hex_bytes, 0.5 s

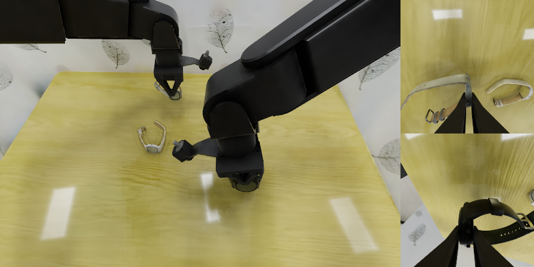R 80 329 100, 28 92 -29, 9 28 96, 18. L -83 372 355, -5 99 -15, 9 -15 -99, 7. Base. Camera 443, -1 86 51, 100 1 0

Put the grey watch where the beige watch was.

800800800800800800FFFC799FA89B804813923FFF800800800
